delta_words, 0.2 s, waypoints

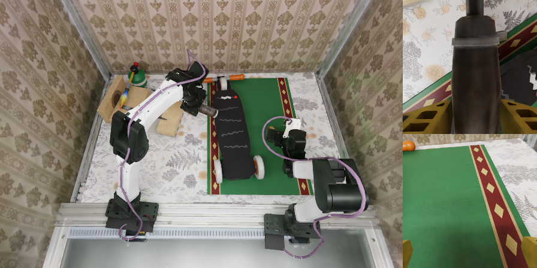R 329 856 495, 11 43 90, 99 1 -12, 93. L -38 774 566, 16 94 29, 45 -33 83, 37. Camera 938, -3 87 49, 100 3 0

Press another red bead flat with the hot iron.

R right 0 L left 36 away 72 tipaway 9 ccw 13 tipleft 2 close 37
